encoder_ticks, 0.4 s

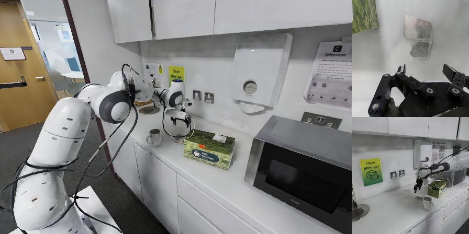R joints -6 34 15 -83 -5 125 -10, 750 80 76, 16 6 -99, -31 95 1, 88. Camera 54 -540 587, 65 63 -42, 68 -73 -3
1978,2433,2214,1109,1997,3474,1931,88

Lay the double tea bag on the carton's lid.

1984,2415,2203,1080,1999,3490,1947,87
